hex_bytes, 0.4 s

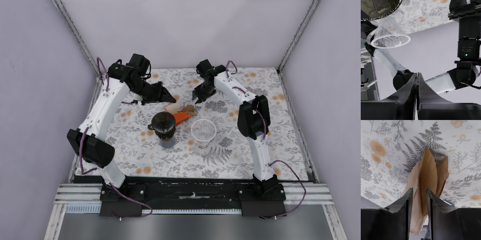R 47 831 602, -18 95 24, 56 30 -77, 21. L -62 634 457, 59 81 7, 18 -22 96, 0. Camera 947, -4 86 50, 100 4 0

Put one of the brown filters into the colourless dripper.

7FC8068047FB8037F8C348008008007FB80B80DFFF
